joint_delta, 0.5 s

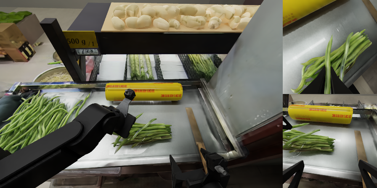R joints -4 21 -17 -113 -31 15 61, 438 -329 128, 87 14 -48, 16 -99 0, 99. L joints 64 4 -69 60 65 23 -62, 562 -154 100, 31 -40 -86, -58 -80 16, 9. Camera 367 -176 523, 61 -5 -79, -4 -100 3

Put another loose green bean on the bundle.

R500500500500500500500501 L508552508420519445522496
